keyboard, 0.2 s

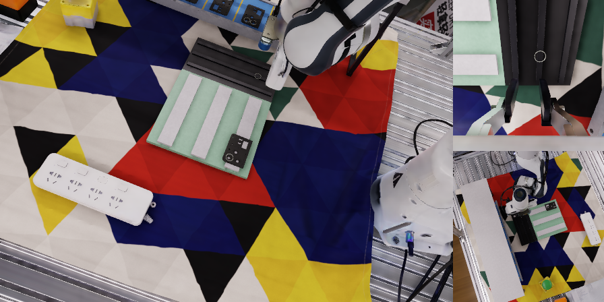R 242 693 575, 0 100 1, 30 0 95, 26. Camera 743, 16 87 46, 98 -18 0

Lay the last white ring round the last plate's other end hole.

> a12 f4 w12
